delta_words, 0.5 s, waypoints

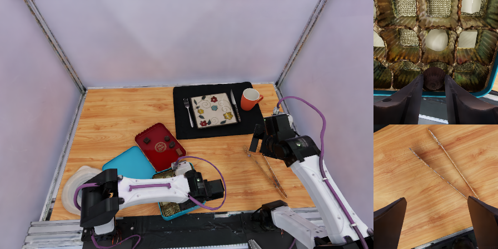R 310 690 343, 21 80 56, 95 -3 -31, 84. L 9 808 182, -14 94 32, 94 3 34, 29. Camera 874, 1 83 55, 100 -1 0

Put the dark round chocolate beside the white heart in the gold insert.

R right 0 tipaway 0 L right 6 down 3 tipright 1 open 15
